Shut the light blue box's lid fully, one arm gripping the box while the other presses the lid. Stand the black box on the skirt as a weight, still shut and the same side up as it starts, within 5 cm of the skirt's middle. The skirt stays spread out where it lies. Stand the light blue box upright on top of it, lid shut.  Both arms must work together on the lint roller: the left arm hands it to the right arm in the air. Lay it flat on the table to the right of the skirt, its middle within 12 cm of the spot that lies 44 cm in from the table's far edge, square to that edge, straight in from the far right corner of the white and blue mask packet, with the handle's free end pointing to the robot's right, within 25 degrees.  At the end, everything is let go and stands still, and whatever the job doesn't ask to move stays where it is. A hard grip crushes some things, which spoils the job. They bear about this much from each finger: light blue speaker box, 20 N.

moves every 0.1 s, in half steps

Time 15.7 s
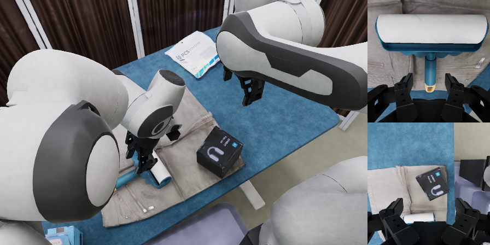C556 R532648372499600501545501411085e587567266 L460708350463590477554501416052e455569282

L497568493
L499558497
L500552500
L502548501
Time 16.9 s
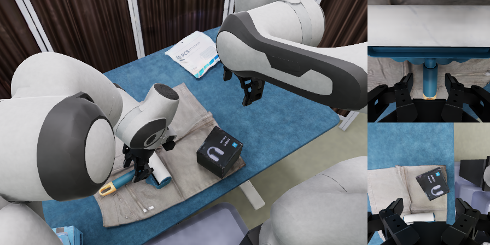C556 R532648372499600501545501411085e587567266 L456717347463590477554501416052e452572287

L508528502
L510526503
L509526505
L508524502
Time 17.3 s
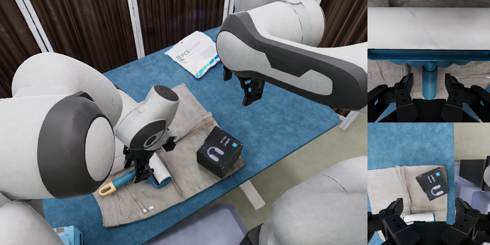C556 R532648372499600501545501411085e587567266 L457719347464590477555501416052e452573288

L505518503499500497460
L502510504499500497460
L500502507500500500460
L499496509502500501464
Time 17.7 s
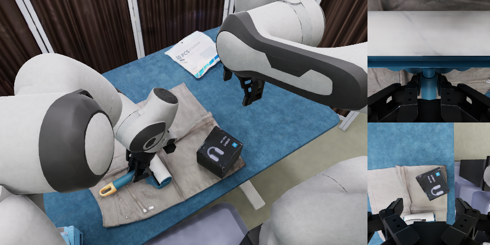C556 R532648372499600501545501411085e587567266 L458721347465591476555499416024e451574290

L499494506500500500476
L499494506500500500476
L498494503500502500476
L499494502
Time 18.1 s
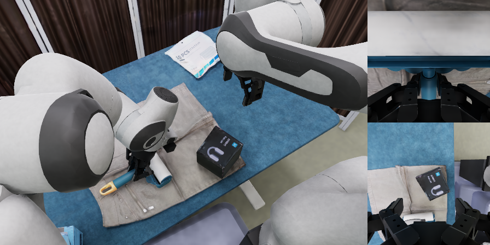C556 R532648372499600501545501411085e587567266 L458721348465591477555500417024e451574290

L498496499
L498496499
L498496499
L498496499
L498496499
L498496499
L498496499
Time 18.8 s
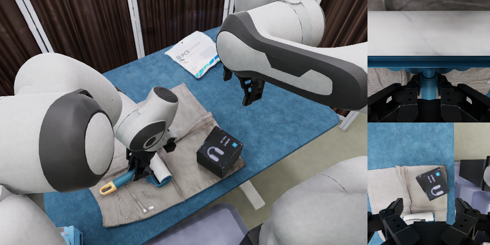C556 R532648372499600501545501411085e587567266 L458721348465591477554500416024e451574290

L498496499
L498496499
L498496499
L498496499
L498496499
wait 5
L501482498
L501466498
